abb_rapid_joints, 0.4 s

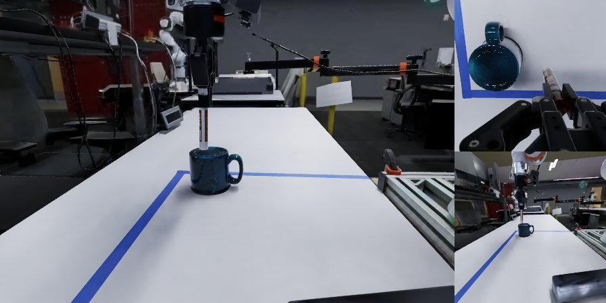R joints 31 -5 -47 -138 -3 136 -13, 476 -127 226, 3 1 -100, 0 100 1, 18. Camera 367 433 293, 12 -95 -29, -99 -11 -2
MoveAbsJ [31.5,-4.9,-46.9,-137.9,-3.0,136.4,-13.2], vmax, fine, tool0;
g_MoveTo 18.1;

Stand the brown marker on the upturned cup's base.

MoveAbsJ [28.8,3.1,-50.4,-130.7,3.6,132.9,-23.7], vmax, fine, tool0;
g_MoveTo 0.3;
